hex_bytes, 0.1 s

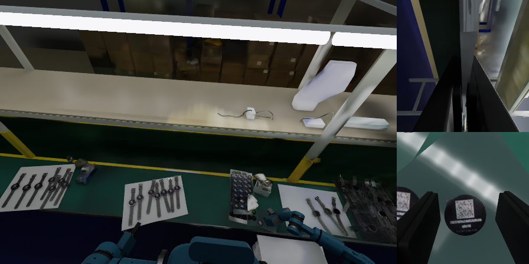R 487 1243 458, -16 94 30, 87 -1 49, 40. L -342 1270 415, 41 0 91, 0 -100 0, 3. Camera 1272, 2 71 70, 100 -3 0

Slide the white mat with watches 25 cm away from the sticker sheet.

7F07F382B7F87F27F4711800800800800800800FFF
